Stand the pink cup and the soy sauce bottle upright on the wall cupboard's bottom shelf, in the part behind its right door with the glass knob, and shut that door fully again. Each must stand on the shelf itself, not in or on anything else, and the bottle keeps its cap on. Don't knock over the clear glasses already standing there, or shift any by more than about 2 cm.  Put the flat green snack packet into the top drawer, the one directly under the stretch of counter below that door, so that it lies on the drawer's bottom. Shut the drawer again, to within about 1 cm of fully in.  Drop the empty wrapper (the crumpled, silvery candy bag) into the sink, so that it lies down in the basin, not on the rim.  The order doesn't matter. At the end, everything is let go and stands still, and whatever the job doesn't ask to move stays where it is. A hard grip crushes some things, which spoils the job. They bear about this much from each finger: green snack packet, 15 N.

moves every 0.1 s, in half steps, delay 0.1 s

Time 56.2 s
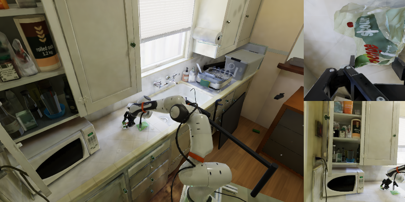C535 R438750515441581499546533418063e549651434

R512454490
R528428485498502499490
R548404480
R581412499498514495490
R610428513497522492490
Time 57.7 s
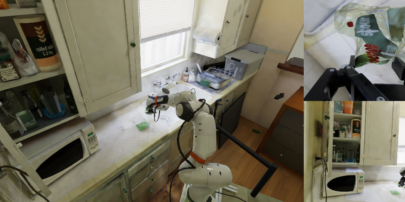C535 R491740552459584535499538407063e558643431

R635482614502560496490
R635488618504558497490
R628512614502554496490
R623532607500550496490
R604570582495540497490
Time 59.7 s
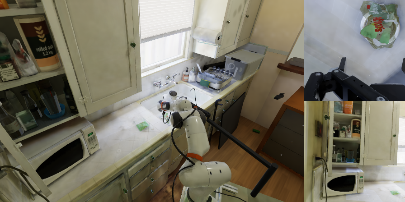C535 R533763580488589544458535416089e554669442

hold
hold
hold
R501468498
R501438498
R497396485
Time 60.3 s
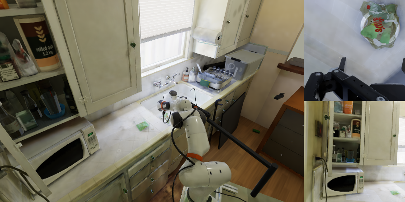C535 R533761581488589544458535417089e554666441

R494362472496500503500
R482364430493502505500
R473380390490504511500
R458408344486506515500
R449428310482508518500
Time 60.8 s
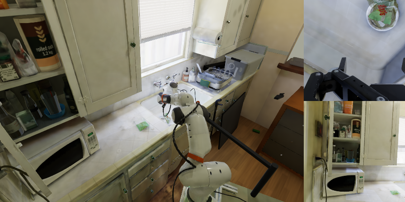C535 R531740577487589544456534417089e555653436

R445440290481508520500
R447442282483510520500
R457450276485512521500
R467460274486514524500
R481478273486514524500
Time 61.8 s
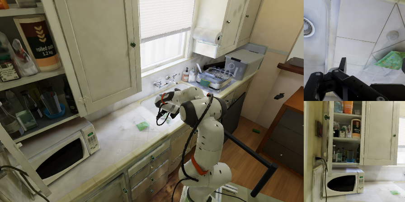C535 R516731508463590523438495422089e557614395

R557564309490516520500
R561570318492516521500
R556578324492516521500
R550584330492516521500
R527598345491516522500
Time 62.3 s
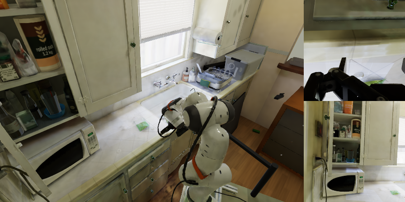C535 R523747477452586518432476430089e558610385

R506608360491516522500
R477620392492514521500
R454634418493510519500
R446630452495508513500
R445624476495506509500
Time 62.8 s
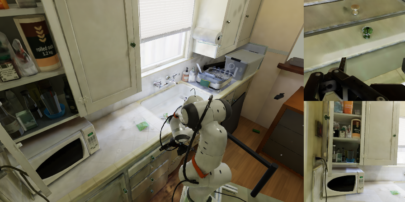C535 R517766456440578516432460439089e556614393

R456598498498504504500
R465578507
R482550509
R495528506
R505514503505502496500
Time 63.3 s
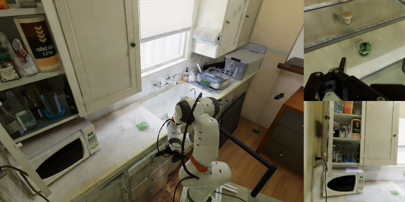C535 R509779455437576514433455441089e554621408

R511506501505502496500
R512504499505502496500
R513504497505502496500
R513504496505502496500
R513504493
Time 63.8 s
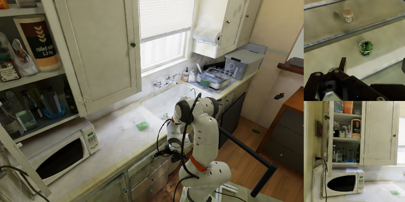C535 R509780457437576516433456440089e553622410

R511504492
R508504493
R505502496
hold
hold
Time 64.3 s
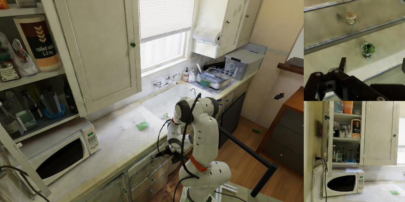C535 R511780456438577517432458440089e553622410

hold
hold
R481520506500500500480
R461542510500500500480
R443566516498500499466
R431584521498500499475
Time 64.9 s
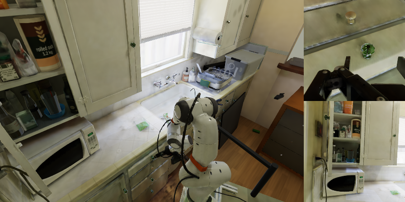C535 R508783456438576518431458441067e552625412

R439582523498498499485
R451574522498498499494
R471554521
R486534520
R495520518501502498460
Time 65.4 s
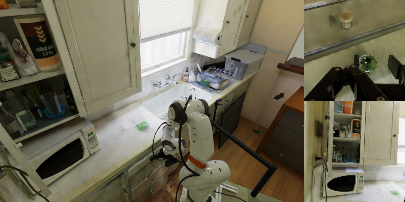C535 R499792457438576516432457440052e547632420

R496510516501502498460
R497508514501500498463
R496508512501500498472
R502504492496496498481
R514504476492494494483
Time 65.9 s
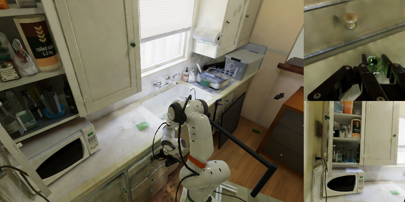C535 R500794458439577517431458441029e547634421

R539504446484490487483
R564506418478484482483
R587506391472482477490
R600506374469480473490
R608506367467480472490
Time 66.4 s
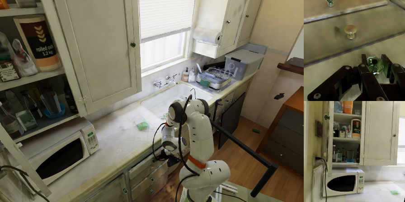C535 R507794450443582507432458440029e547631419

R609504365468480470490
R609504365468482470490
R608504367468482470490
R603504373470482471490
R598504377471482474490
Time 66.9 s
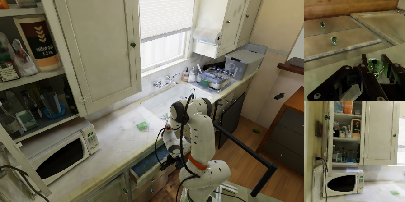C535 R521794434454588489432457440029e548627415

R584504397476486477490
R569504412479488480490
R549504435483492485490
R535502453488494487490
R524502465491496491490
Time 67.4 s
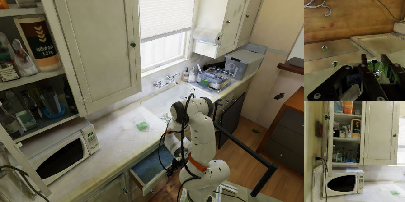C535 R532794422463590477432457440029e548625412

R520502470493496492490
R519502472493496492490
R519502472493496492490
R519502472493496492490
R519502472493496492490
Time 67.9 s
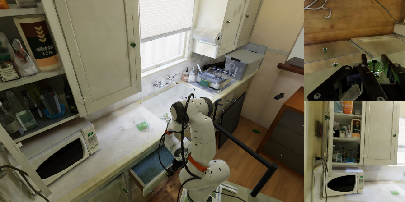C535 R532794421464590477432457440029e548625412

R519502472493496492534
R519502472493498492534
R519502472495498493534
R512500477494498495525
R515472497495500497517
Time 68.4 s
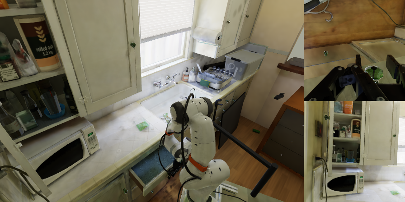C535 R534795418467591475432458440050e548625411

R520446514498500499508
R520394531502498505500
R515348537506494514500
R487314534513480527509
R463294524519468537509
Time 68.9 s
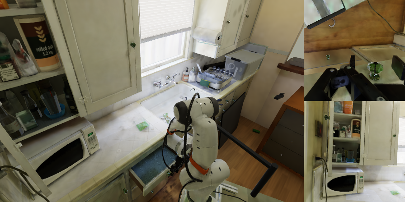C535 R540782423469591471436458436065e553617398

R440300521524458541516
R431314521528452541508
R425342550529446535515
R422366579531438532508
R418398613530436524507
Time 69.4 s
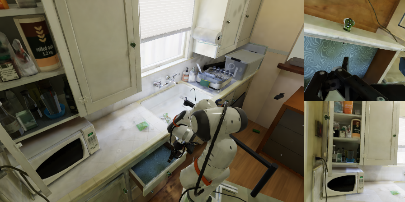C535 R529754430459587474465458416085e563608371

R416422639528436519500
R418450656525438513500
R422472667523440507500
R425490673521442504500
R424500677520442501500
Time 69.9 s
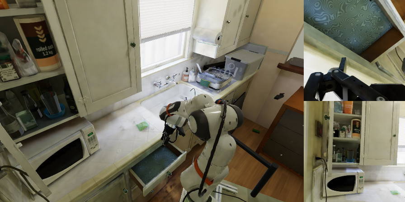C535 R515739454461590478500477403089e560608376

R423502678521442499500
R422502680521442499500
R418502678518444500500
R415504677518446500500
R404516667515452501500
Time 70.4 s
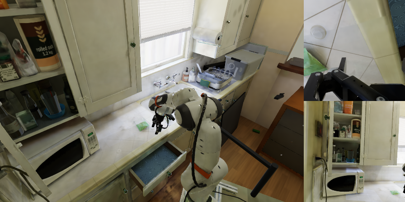C535 R500737488471594484533494406089e548617398

R394530655513456500500
R394542624506466501500
R398550599502474501500
R419548571499482502500
R438540551496488503500
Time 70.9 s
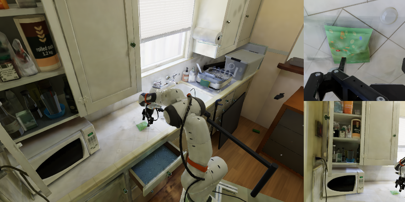C535 R483741507475596487548501412089e539629413

R463526533496492503500
R482512522495494502500
R491504513495496502500
R496500507495496502500
R499500506495496502500
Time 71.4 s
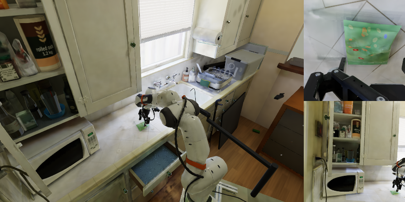C535 R477745512475596487551502414089e535636418

R500502504495496502500
R500504504
R502506505
R501504503
hold
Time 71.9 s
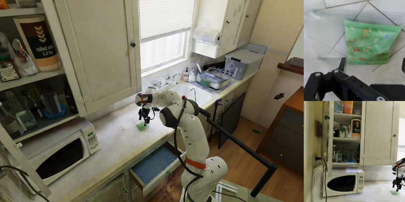C535 R477745512475596485551500414089e535637419

hold
R496496498
R499496497
R499498497
hold
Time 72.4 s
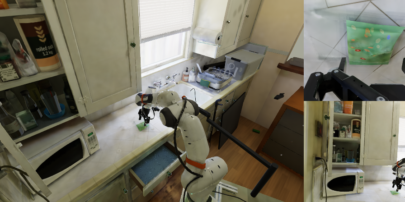C535 R477745513475595484552500415089e535638420

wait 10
R500518500
R500536500
R499548502
R497554505
R495552511
R494548512
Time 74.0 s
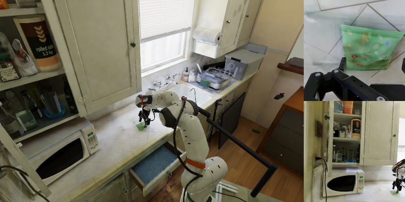C535 R478751511476596483553498415089e534639421

R492534512
R492522512
R490512511503504504500
R490508511503504504500
R490508511503504504500
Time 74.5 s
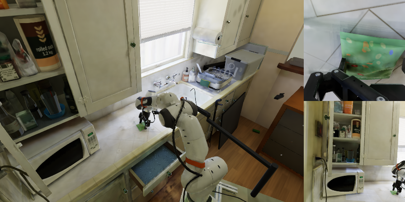C535 R478754512476596483553498415089e534641422

R491508509
R493506505
R495504504
R498502504
hold
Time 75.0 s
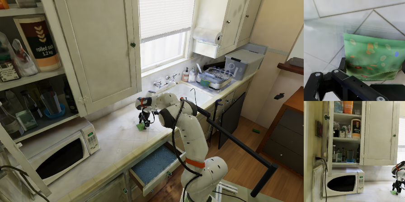C535 R477756512475595484552500414089e534641422

hold
hold
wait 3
R499498502500498500487
R500498500500498500487
R500500500500498500489
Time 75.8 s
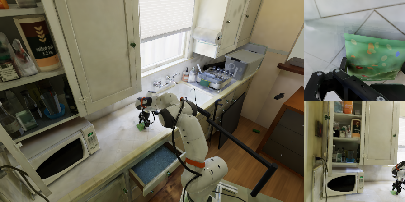C535 R477755513474595485551500414082e534641423

hold
R502502496
R502502496
R502502496
R502502496
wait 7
R499482493
R498462490
R496438473500502500500
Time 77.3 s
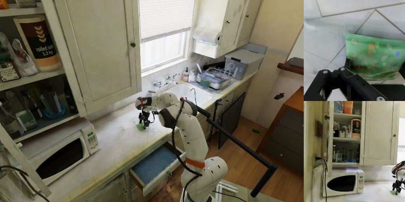C535 R477755513474595484552500415076e534641422

R494414459
R521406441503514504500
R551408423503524508500
R595420407503538513500
R631432401505550516500
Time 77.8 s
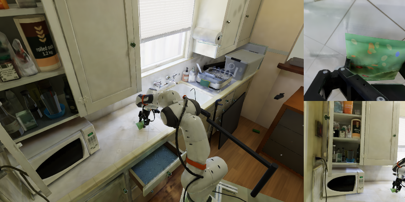C535 R478745507471594484549501413076e537633416

R659440395504558518500
R670444387505560521500
R667454379508560520500
R661464373508562520500
R648490364505564516500
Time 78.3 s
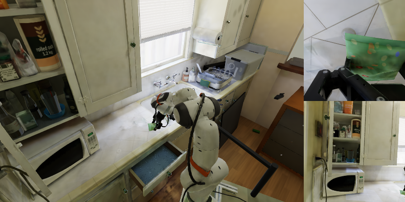C535 R504738493456590496517504401076e551616398

R634512360503566515500
R613538362500564509500
R595556366499562506500
R571560386496552503500
R554558406497544501500
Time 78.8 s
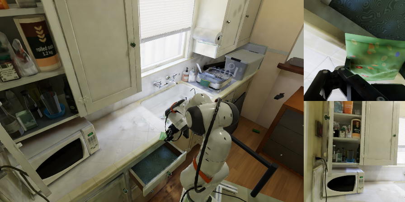C535 R527748468451586514474500404076e560609380

R538540434498532499500
R527526455501524498500
R518508478504514497500
R513496491505510498500
R512490499506506496500
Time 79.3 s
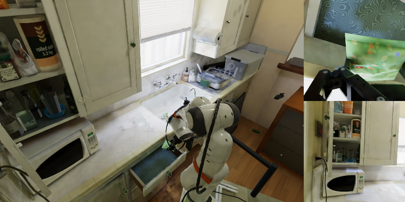C535 R531755459452586517462497408076e560609379

R513490502506506496500
R511490501505504496500
R512490499504504497500
R508488497
R505488498
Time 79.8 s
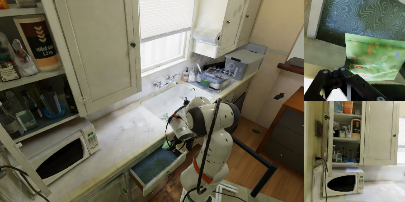C535 R532756459454587519460499408076e560609378

R502490496
R499492497
R498496499
hold
hold
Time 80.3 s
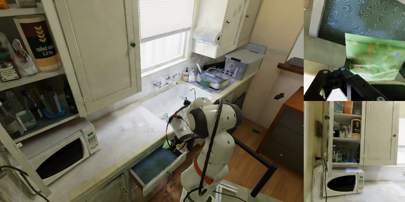C535 R532754459454586520460500408076e561608376

hold
hold
hold
hold
hold
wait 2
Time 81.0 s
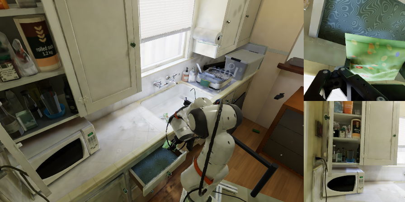C535 R532754459454586520459499409076e560609378

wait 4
R496530503498500495500
R494556504496500489500
R488594505495500484500
R487626509493496478500
R485648512490496475500
R487660516489496472500
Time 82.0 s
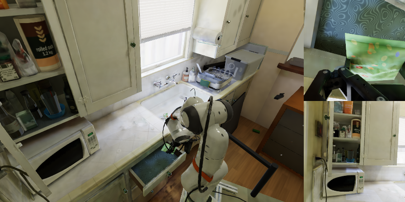C535 R530767458460590517457499410076e553613389

R486662518491496473500
R487662520491496473500
R492644521493496478500
R496626521496496482500
R502600519499496488500
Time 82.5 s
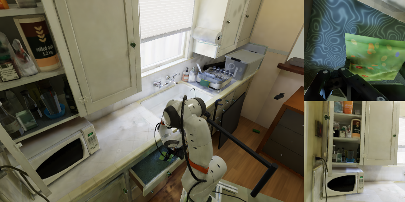C535 R527790458472595510458498409076e538626409

R504580518504496493500
R505558516505496496500
R505544516505498498500
R505528516
R504516513
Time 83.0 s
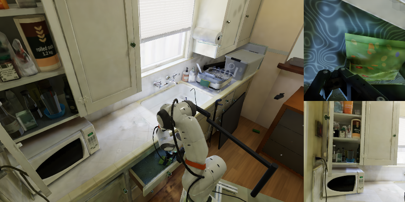C535 R527804459476597509458498409076e530637417

R503508513504496500513e483510498
R502502510504496500513e483504494
R498500508504496502511
R495500504
R498476504
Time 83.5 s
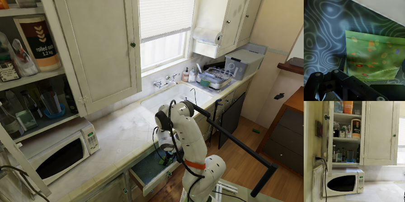C535 R527804460477597510459499409089e529638417

R503452504
R506406501504500506500
R511364496505500512500
R517328488508500520500
R521304481511500528500
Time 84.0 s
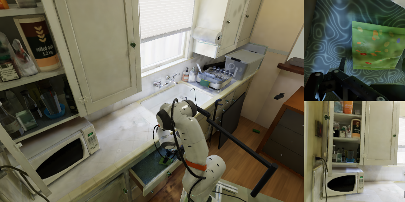C535 R527796462475596512460501408089e532633413

R522302475511502530500
R521308468509502531500
R516334463508500529500
R511358461505500525500
R507392461503500520500
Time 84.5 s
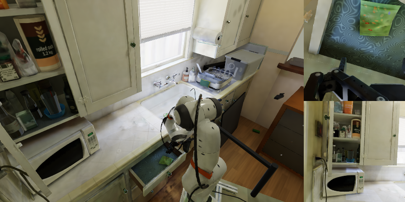C535 R532764464460590520459502409089e552613391

R505420464501500516500
R501448467499498511500
R501470471499498506500
R503482477
R504488479
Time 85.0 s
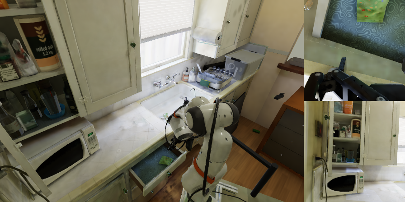C535 R532756462455587522459502409089e560609380

R502490483
R502490483
R502488487
R503490490
R500492496
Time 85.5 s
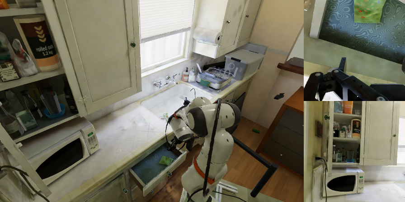C535 R532755460455587521460501409089e561609378

R499496497
hold
hold
R499504502
R499504502
